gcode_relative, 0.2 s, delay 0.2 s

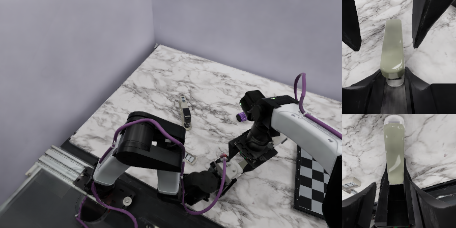R 257 -49 82, -1 -1 -100, -52 -86 1, 53. L 236 -42 19, 83 -51 -23, -52 -85 -2, 29. Camera -111 -6 726, 54 29 -79, 47 -88 -1

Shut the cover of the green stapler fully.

T1 G91 G1 X0.6 Y0.2 Z1.2 A0.1 B-0.2 C0.0 S54.3
T2 G91 G1 X0.0 Y0.0 Z0.0 A0.0 B0.0 C0.0 S24.4
